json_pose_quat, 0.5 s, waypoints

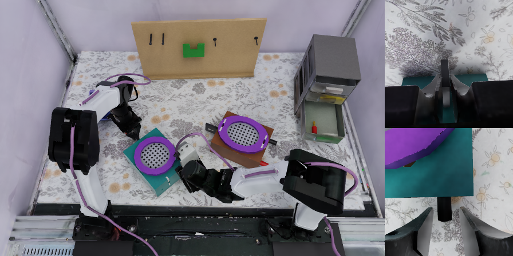R 175 44 36, 57 50 -66, 66 -75 0, 35. L 326 246 46, 5 4 -100, 67 -74 0, 10. Camera -173 12 972, 50 2 -87, 1 -100 -2
{"right": {"position": [0.175, 0.044, 0.036], "rotation": [0.145, -0.851, -0.322, -0.388], "gripper": 0.035}, "left": {"position": [0.326, 0.246, 0.046], "rotation": [0.010, -0.933, -0.357, -0.030], "gripper": 0.010}}

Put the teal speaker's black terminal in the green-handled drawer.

{"right": {"position": [0.175, 0.046, 0.038], "rotation": [0.148, -0.850, -0.324, -0.388], "gripper": 0.034}, "left": {"gripper": 0.000}}
